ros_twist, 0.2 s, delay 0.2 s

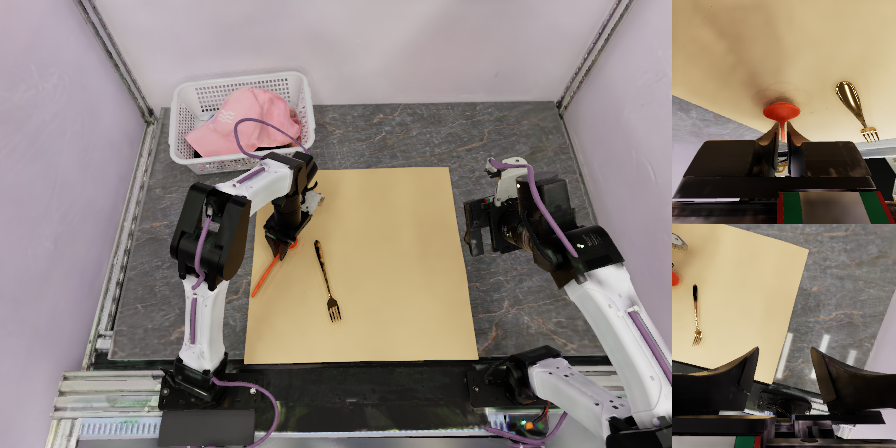R 251 -234 211, 67 18 -72, 27 -96 0, 82. L 305 182 16, -13 7 -99, -50 -87 0, 10. Camera -140 38 963, 48 2 -88, -1 -100 -2

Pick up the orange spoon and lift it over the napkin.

right_twist: {linear: {x: 0.000, y: 0.000, z: 0.000}, angular: {x: 0.00, y: 0.00, z: 0.00}}
right_gripper: {position: 0.082}
left_twist: {linear: {x: 0.003, y: 0.002, z: 0.038}, angular: {x: 0.00, y: 0.00, z: 0.00}}
left_gripper: {position: 0.000}
